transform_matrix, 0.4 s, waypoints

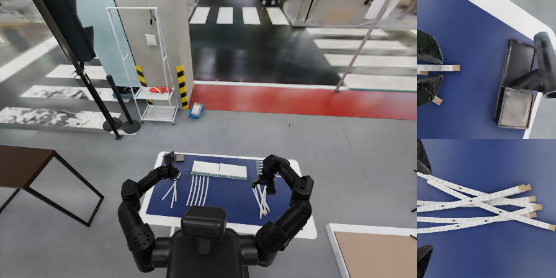R 446 -394 61, 0 0 -100, -1 100 0, 95. L 607 258 21, 42 11 -90, 27 -96 0, 18. Camera -124 -23 1308, 65 0 -76, -2 -100 -2
right matrix: -1.000 -0.012 -0.005 0.446 -0.013 1.000 0.002 -0.394 0.005 0.002 -1.000 0.061; gripper: 0.095
left matrix: 0.868 0.265 0.420 0.607 0.241 -0.964 0.111 0.258 0.435 0.005 -0.901 0.021; gripper: 0.018

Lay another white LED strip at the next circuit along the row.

right matrix: -1.000 -0.013 -0.005 0.446 -0.013 1.000 0.002 -0.393 0.005 0.002 -1.000 0.061; gripper: 0.094
left matrix: 0.870 0.267 0.415 0.608 0.242 -0.964 0.113 0.259 0.430 0.002 -0.903 0.018; gripper: 0.003
